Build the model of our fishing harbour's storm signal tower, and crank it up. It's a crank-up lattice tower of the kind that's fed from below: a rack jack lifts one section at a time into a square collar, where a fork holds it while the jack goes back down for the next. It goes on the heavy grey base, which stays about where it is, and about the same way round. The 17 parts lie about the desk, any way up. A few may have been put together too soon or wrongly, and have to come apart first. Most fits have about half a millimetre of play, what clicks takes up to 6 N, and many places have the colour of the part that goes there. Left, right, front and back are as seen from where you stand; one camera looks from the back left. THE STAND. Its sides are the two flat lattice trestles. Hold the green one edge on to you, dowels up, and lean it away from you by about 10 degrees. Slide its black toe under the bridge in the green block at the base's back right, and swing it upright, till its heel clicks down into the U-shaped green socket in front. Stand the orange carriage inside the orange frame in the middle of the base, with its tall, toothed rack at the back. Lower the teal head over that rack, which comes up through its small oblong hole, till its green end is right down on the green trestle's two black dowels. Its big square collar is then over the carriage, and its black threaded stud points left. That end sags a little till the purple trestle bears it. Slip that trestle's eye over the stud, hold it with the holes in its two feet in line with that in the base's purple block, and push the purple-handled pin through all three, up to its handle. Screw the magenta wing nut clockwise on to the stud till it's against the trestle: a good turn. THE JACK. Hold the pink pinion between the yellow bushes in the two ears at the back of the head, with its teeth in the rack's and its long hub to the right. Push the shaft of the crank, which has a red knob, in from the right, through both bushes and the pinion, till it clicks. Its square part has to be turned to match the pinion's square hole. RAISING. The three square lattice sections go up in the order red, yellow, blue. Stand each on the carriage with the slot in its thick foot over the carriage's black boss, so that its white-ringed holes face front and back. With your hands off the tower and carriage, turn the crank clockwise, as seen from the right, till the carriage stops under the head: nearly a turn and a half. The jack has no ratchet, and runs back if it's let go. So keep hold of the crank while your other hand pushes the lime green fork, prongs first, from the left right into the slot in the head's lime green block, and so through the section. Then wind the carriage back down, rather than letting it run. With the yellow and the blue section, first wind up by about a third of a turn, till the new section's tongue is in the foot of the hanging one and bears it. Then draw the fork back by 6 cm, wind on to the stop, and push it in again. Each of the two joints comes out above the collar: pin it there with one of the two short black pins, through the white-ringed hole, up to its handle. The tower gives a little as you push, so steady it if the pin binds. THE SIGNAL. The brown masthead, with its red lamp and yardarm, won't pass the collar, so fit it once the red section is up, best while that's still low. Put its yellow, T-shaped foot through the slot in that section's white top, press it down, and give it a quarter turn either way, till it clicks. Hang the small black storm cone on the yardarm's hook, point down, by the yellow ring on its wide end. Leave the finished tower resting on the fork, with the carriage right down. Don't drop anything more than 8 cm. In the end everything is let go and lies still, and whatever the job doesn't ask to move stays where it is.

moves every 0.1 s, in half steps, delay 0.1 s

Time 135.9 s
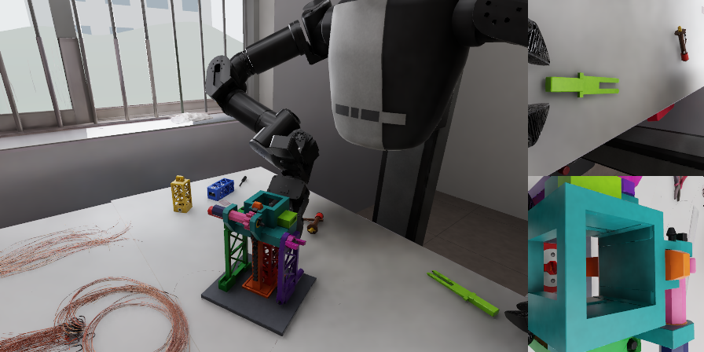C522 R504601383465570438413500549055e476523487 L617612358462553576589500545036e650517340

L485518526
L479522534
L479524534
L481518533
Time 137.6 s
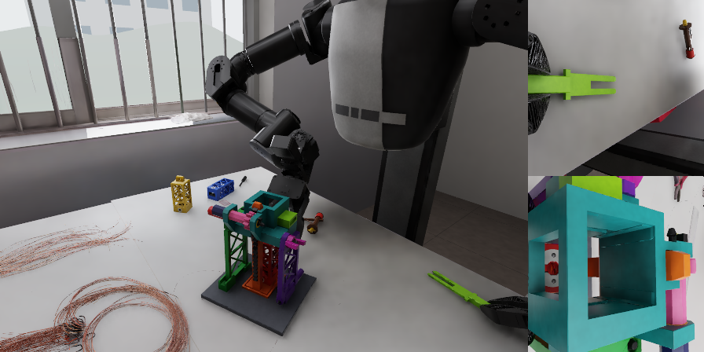C522 R504601384465570438413500549056e476523488 L612619367462554576589500545018e650517340

R514472522 L493460498500498500490
R514472525 L487462501500496500490
R510472542495482512488 L452462500503490503490
R506472559492468521488 L421462497505484503490
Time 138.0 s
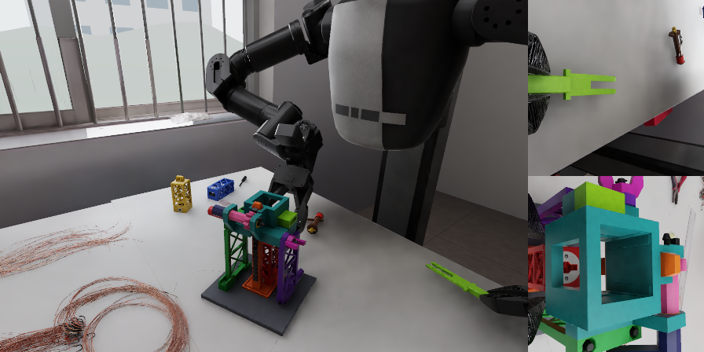C522 R507595389465568436412499547055e475520493 L609612367460553574588500548018e652509338

R484466585492458531490 L392456498505482506490
R465448594487450540500 L380452496505480506490
R444440600488454547500 L372446493507480508490
R437438598491458550500 L374446493507480508490
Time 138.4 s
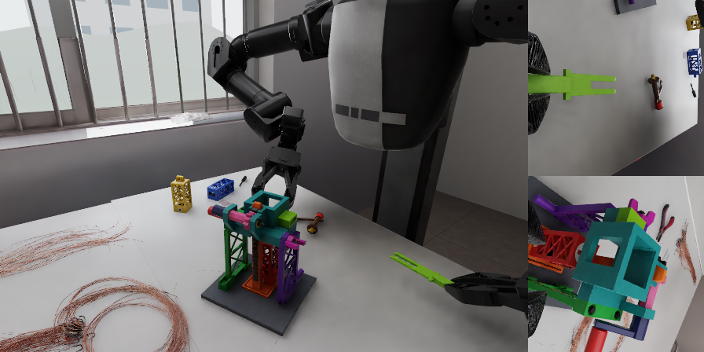C522 R504587402473556421404482520045e475509514 L590605366450550570581500558018e653503336

R437442579489464555500 L377440493507480505490
R434450568488472559500 L377436493505478503490
R445474540488480559500 L386428491501474504490
R451496519485488559500 L397424492500472503490
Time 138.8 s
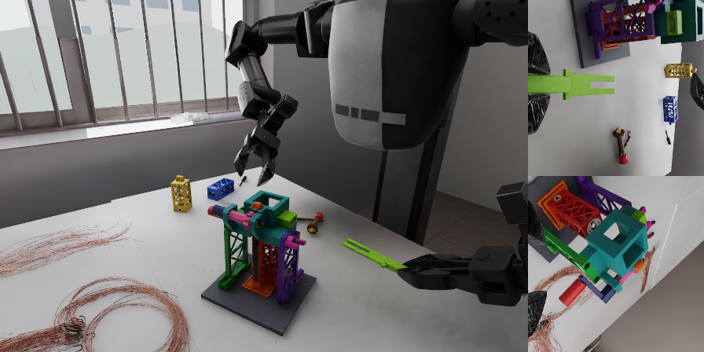C522 R492573419478535409420441496044e490495542 L562593364436546561569499573018e652497335

R467512489479486558500 L421432492499476498490
R473526476480488560500 L435438493496480498490
R477534462479486564500 L457454493496484498490
R480536456477484562500 L469464495496488498490
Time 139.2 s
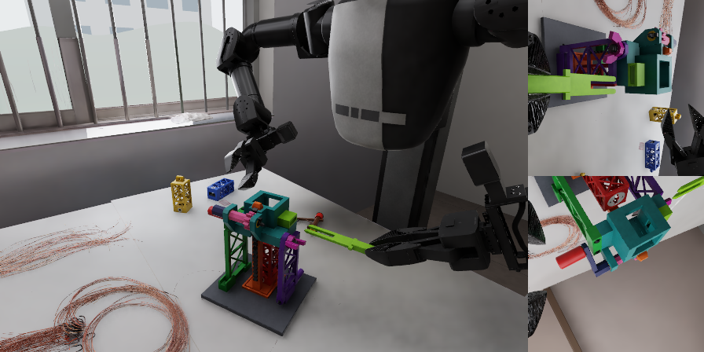C522 R483574417476509403454411503044e483501532 L547581362427548548554499584018e653489334

R480538453479482561500 L485484495497494497490
R479534452479482561500 L493490498
R479530460484484551500
R482524468489486542500
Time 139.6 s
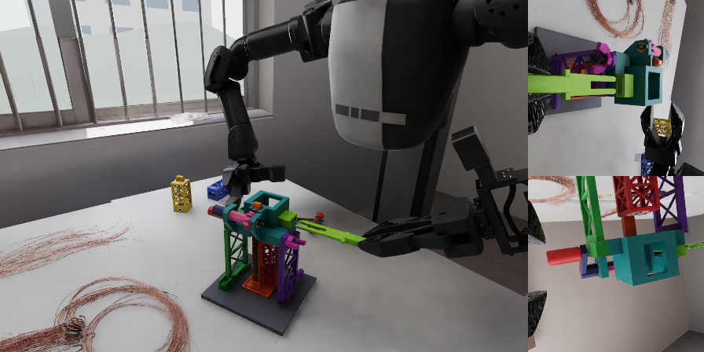C522 R480580408490485402495401516044e476513512 L544578361425549545551499586018e654486334

R486514478492490531500
R488508484494492521500
R492504491498496510500
R495502494
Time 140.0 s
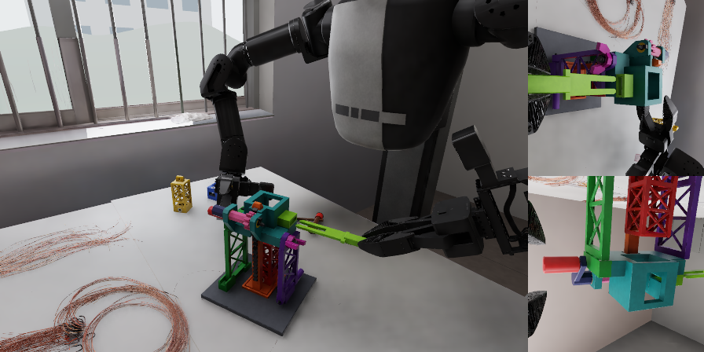C522 R477583404500478402512403521044e476518504 L544577361425549545551499586018e654486334

R497500497
R497498497
R497498497
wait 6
L497500503
L494498505
L492498507500500503490
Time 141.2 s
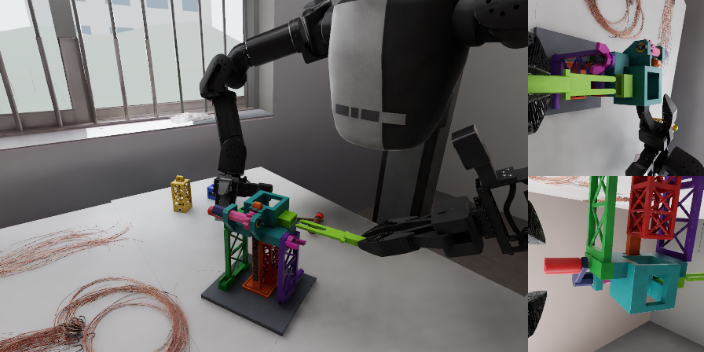C522 R477583404501479402513403521044e475518503 L544577361425549545551499586018e654486334

L492498507
L492500507
L492502507
L490500506
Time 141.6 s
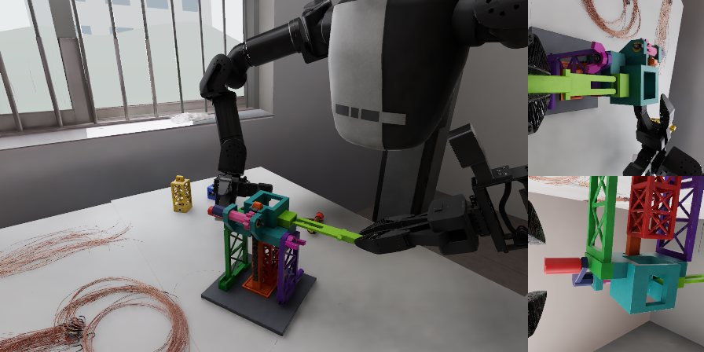C522 R477583404501479402513403521044e475518503 L542577362425548545551500586018e654487334

L490500506
L490500506
L490500506
L488500505
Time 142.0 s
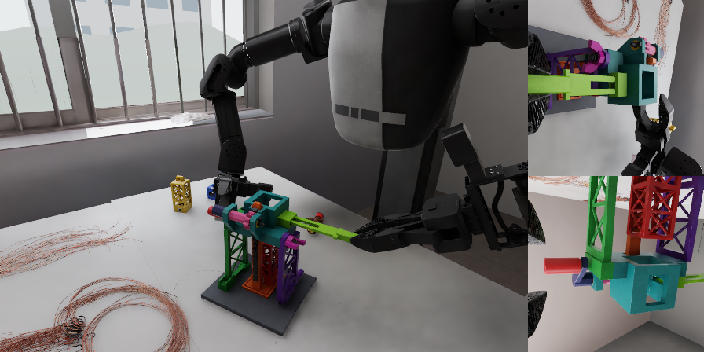C522 R477583404501479402513403521044e475518503 L541577363425549545551500586018e653488334

L490500506
L490498506
L488498508
L488498508
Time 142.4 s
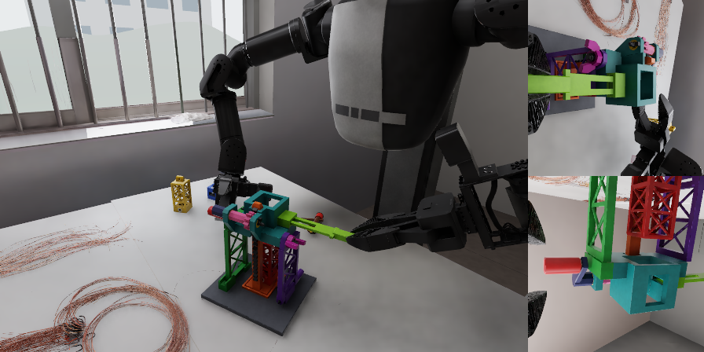C522 R477583404501479402513403521044e475518503 L539577364425549545551500586018e653489334

L488498508
L488498508
L488498508
L488498508
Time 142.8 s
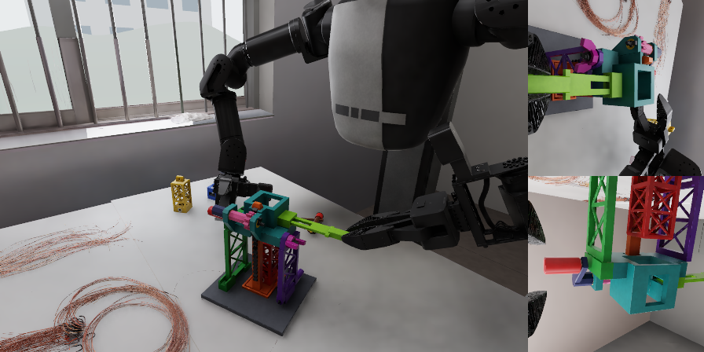C522 R477583404501479402513403521044e475518503 L537577365425549545551500586018e652490334

L490500506
L493500504
L497498503
hold
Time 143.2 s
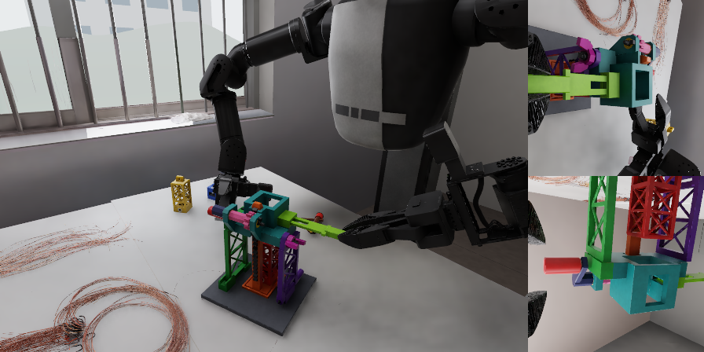C522 R477583404501479402513403521044e475518503 L536577366425549545551500586018e652491333

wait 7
R500498482
R500494463
R499488445
R498486440
R499488450
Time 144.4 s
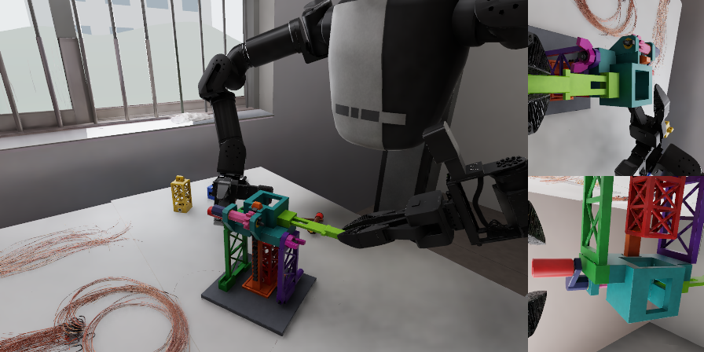C522 R477582397501479402513403521044e475519500 L536577366425549545551500586018e652491333

R498492464
R498498483500500503463e503506500
R499498496500500503463e504504507
R497502505502502499472
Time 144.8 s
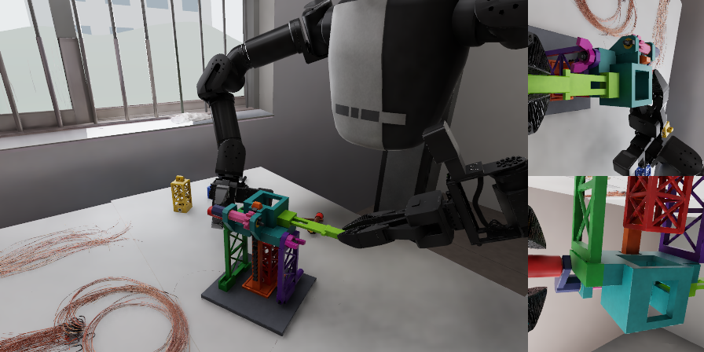C522 R477580389502478402514403522028e475519496 L536577366425549545551500586018e652491333

R498502504502500499488
R500502503500500500488
R500504503500500500488
R500504503
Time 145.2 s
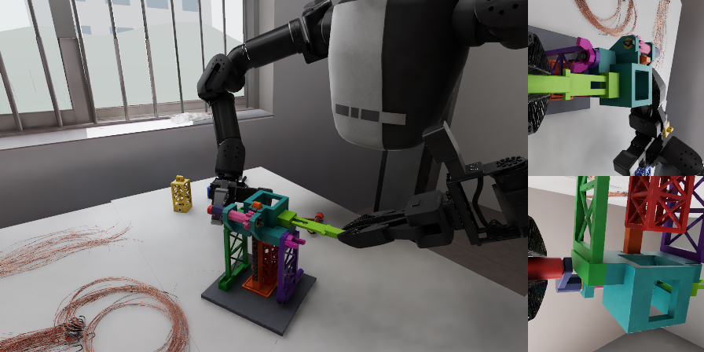C522 R477580389501478402514403522021e475519497 L536577366425548545551500586018e652491333

hold
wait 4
R504490507
R509478511
R509462513
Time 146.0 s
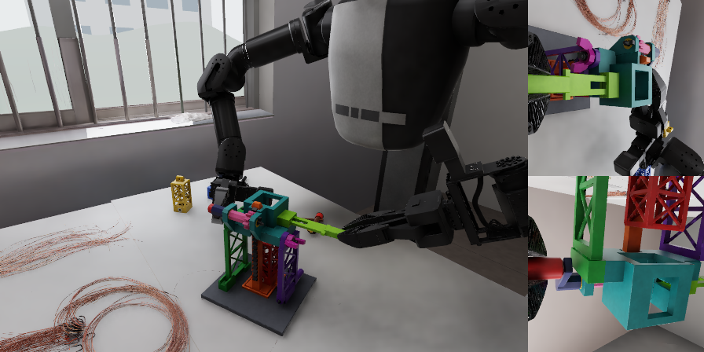C522 R477579390501478402514403522021e475519498 L536577366425548545551500586018e652491333

R506450510
R500444500
R496442490
R489444478
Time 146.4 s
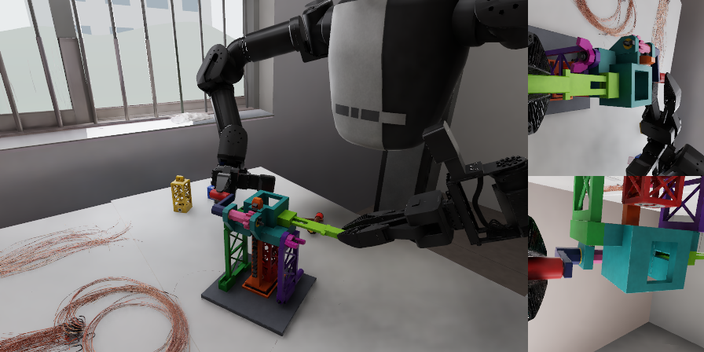C522 R478572392501479402513403520021e473513503 L536577366425548545551500586018e652491333

R484446469
R477456459
R473464454
R471480451
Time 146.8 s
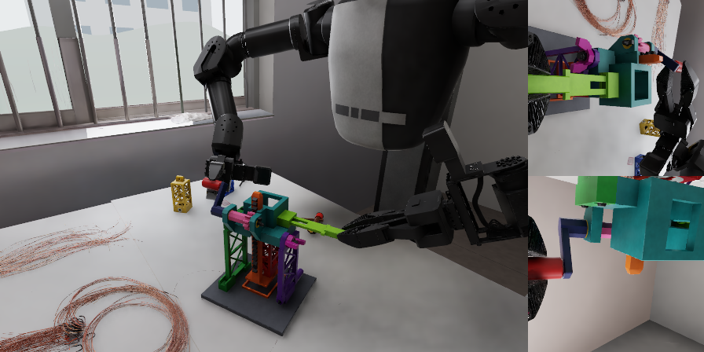C522 R475562386501479402513403521021e472509503 L536577366425548545551500586018e652491333

R469494450
R472510453
R475522456
R478534463
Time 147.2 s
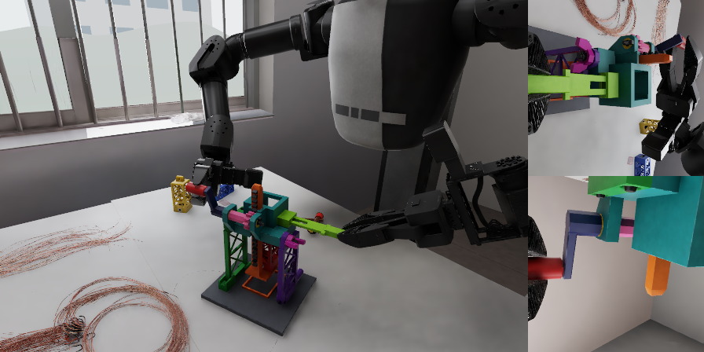C522 R470562376501478402513403522021e471510496 L536577366425548545551500586018e652491333

R482542470
R489548481
R494554490
R500556500
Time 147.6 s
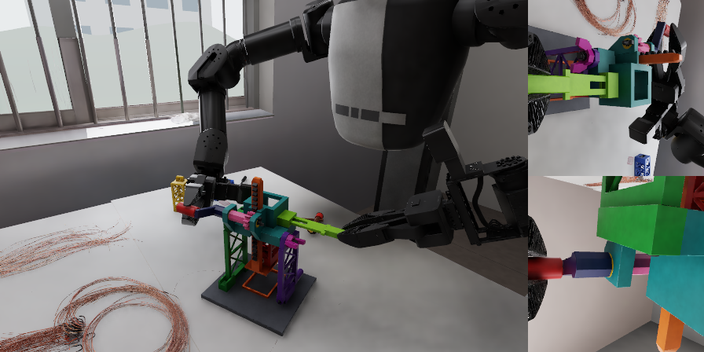C522 R466570371501478402514403522021e473516487 L536577366425548545551500586018e652491333

R505556509
R513548521
R517544528
R522536537
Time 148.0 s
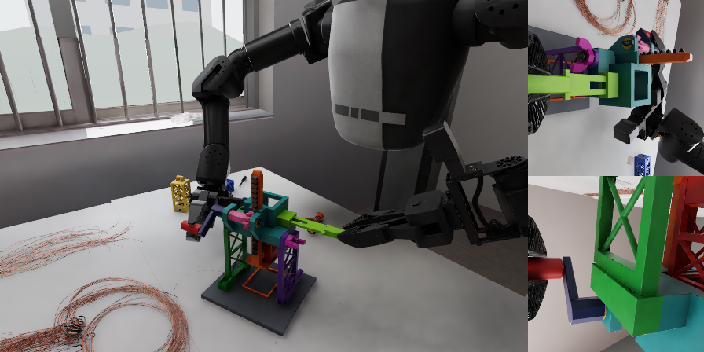C522 R468580373501478402514403522021e476522484 L536577366425548545551500586018e652491333

R526526541
R527514546
R528504547
R527490546
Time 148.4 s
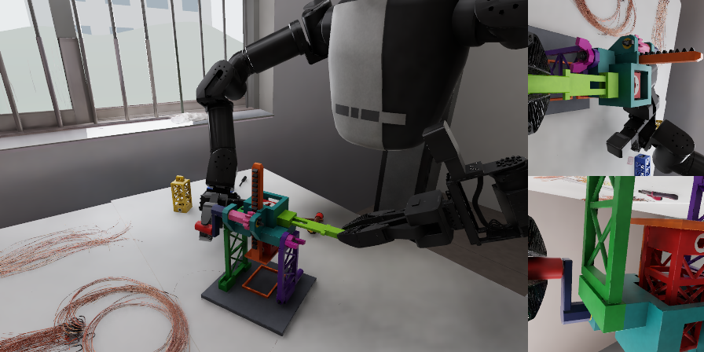C522 R473584381501478402514403522021e477523489 L536577366425548545551500586018e652491333

R527480543
R523468536e494478553
R519460531e495474552
R513452521
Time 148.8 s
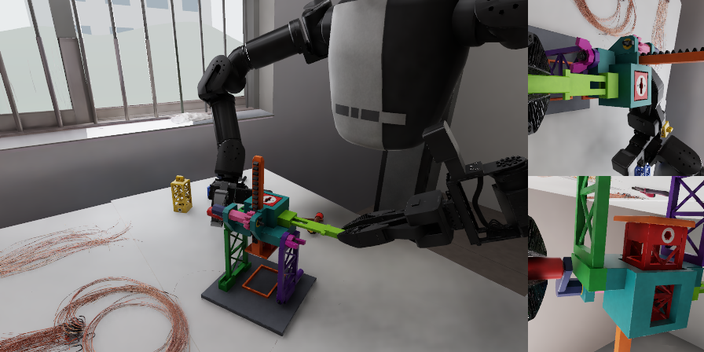C522 R477580389501479402514403521021e475520498 L536577366425548545551500586018e652491333

R508446512
R500444500
R495442491
R489444478
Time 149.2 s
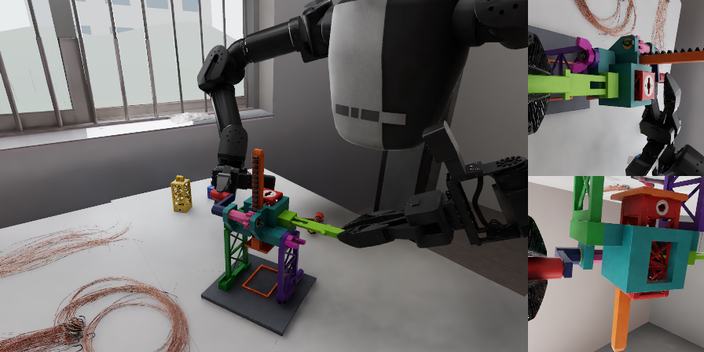C522 R478571391501480402513403520021e474513505 L536577366425548545551500586018e652491333

R482446468
R476456460
R472464456
R472480456
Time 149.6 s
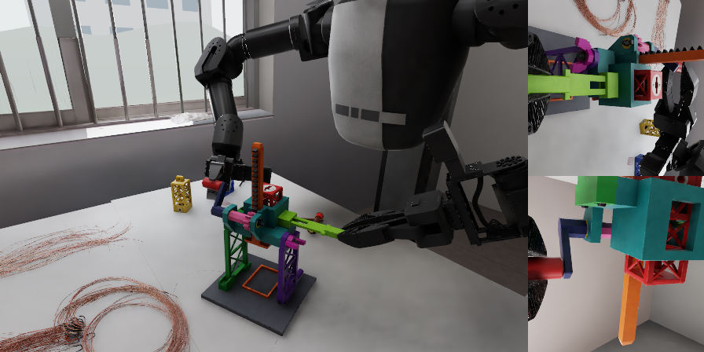C522 R475562386501479402513403521021e472510505 L536577366425548545551500586018e652491333

R474492459
R481502469
R486506478
R492504488
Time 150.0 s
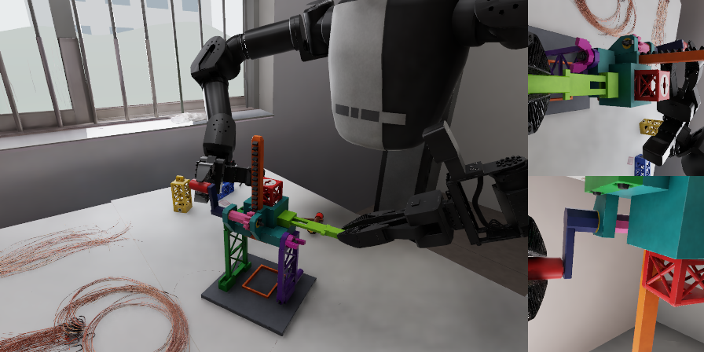C522 R471561378501478402514403522021e471510500 L536577366425548545551500586018e652491333

R497502497
hold
hold
L494500505500498500490
L489500509500496503490
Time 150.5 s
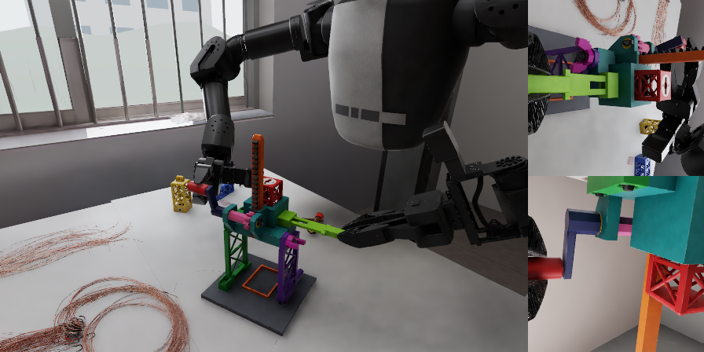C522 R471561378501478402514403522021e471510499 L536577366425548545551500586018e652491333

L485500513
L484500512
L482498510
L484498509
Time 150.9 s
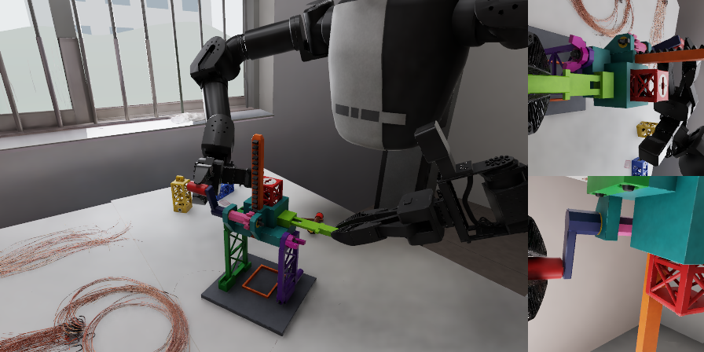C522 R471561378501478402514403522021e471510499 L533577368424548543550501587018e651494333

L484498509
L482498510
L482498510
L482498510
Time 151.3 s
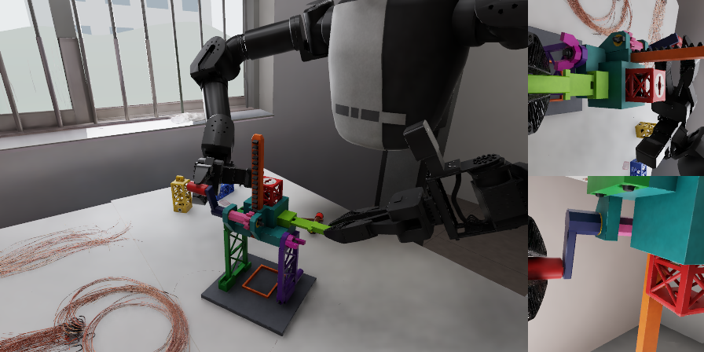C522 R471561378501478402514403522021e471510499 L530577370424548543550501587018e650496333

L481498511
L500500500
R504502499 L500500500500500500490
R506502498
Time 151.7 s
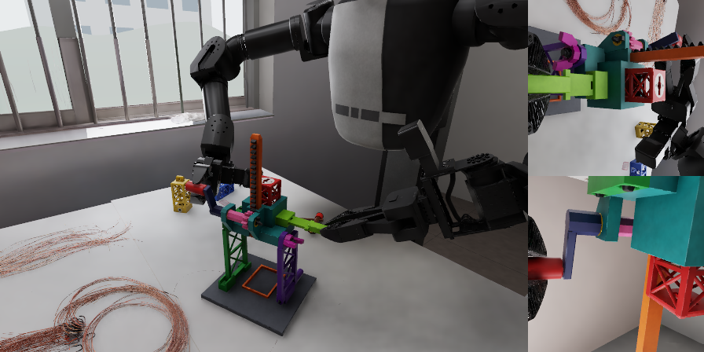C522 R470561378501478402514403522021e471510499 L529577370424548544550501587018e650497333

R504502499
R504502499
R504502499
R504500499 L501492502
R504500499 L504486502502498499490
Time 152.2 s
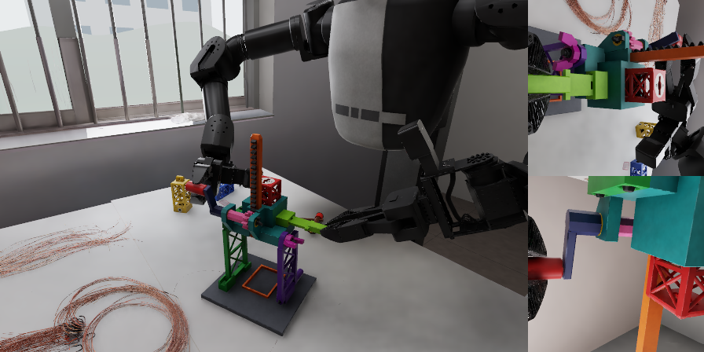C522 R470561378501478402514403522021e471510499 L529577370424548543550501587018e650497333

L497486505
L487490509
L479492513
L476492513
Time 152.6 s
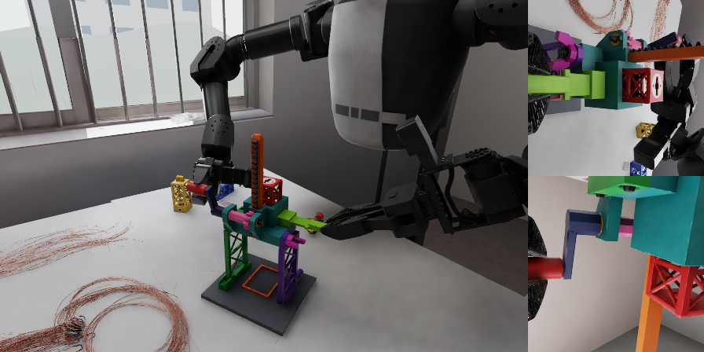C522 R470561377501478402514403522021e471510498 L529576371424549543549500587018e650497333

L478492511
L479492513
L484492509
L485492508
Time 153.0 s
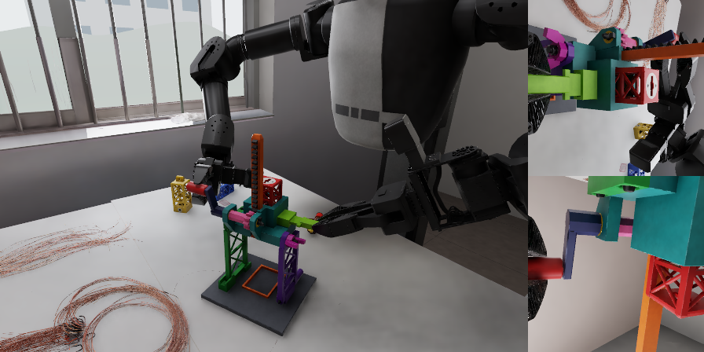C522 R470561377501478402514403522021e471510498 L525576373424549543549500587018e648500332

L485492508
L484492509
L488492508
L490492506
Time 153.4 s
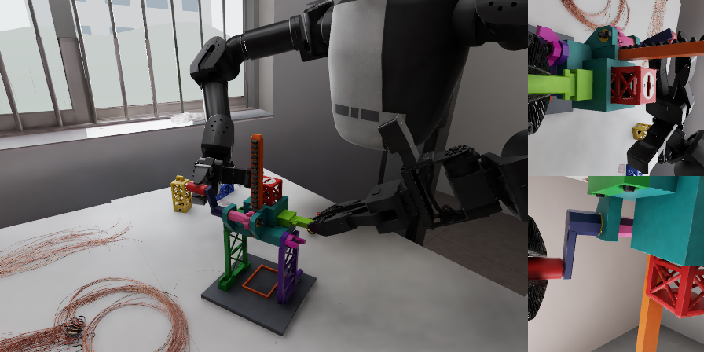C522 R470561378501478402514403522021e471510499 L524576374424549543549500587018e647502332

L488492508
L485492508
L485492508
L491492505
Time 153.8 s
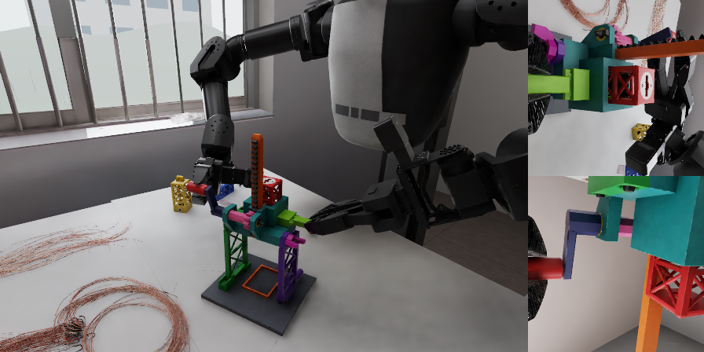C522 R470561378501478402514403522021e471510499 L522576374424549543549500587018e646503332

L493492504
L493492504
L493492504
L493492504
L493490504
L493492504
L493492504
L495494504500500500514
L497498503500500500514
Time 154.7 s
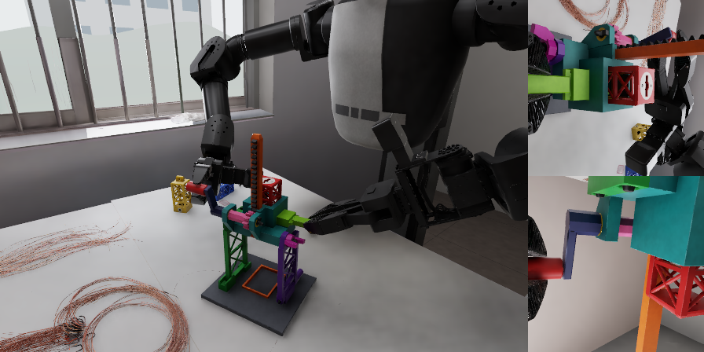C522 R470561378501478402514403522021e471510499 L522576375425550543549500587018e646503332

L497500500500500500511
L500504497500498500505
L502504496
L502504496
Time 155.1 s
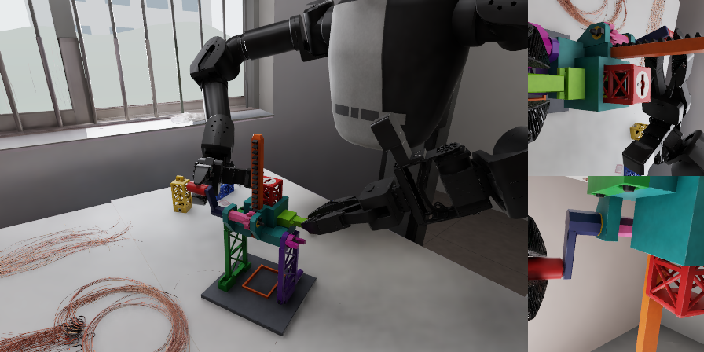C522 R471561377501478402514403522021e471510498 L522576375424549543549500587030e646503332

L502504496
L502504496
L502504496
L500504497
L500502497
hold
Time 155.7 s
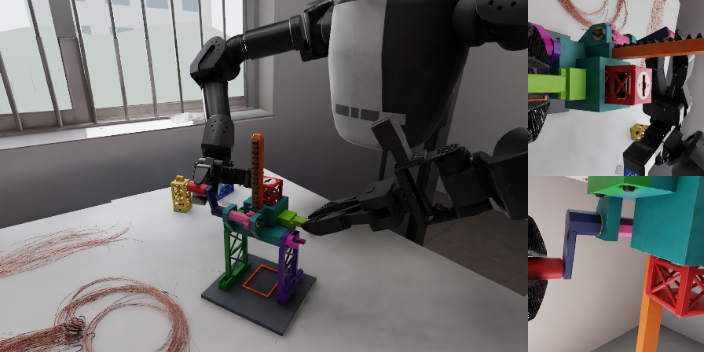C522 R471561377501478402514403522021e471510499 L522576375424549543549500587030e646503332

hold
R506496510 L512492492
R514492522 L522486486
R520498535 L529480485
R524506543 L532478488
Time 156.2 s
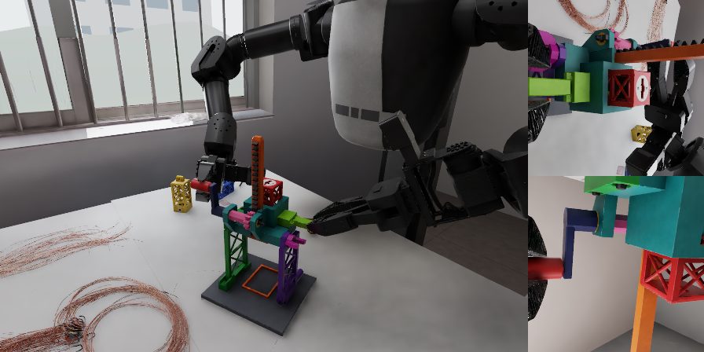C522 R472561381501479402514403521021e471509501 L524574373424549542549500587030e648500332

R524520543 L520484493497508500500
R523528538 L507492499493512501500
R518540530 L495490494487516503500
R513546524 L495488494483518505500
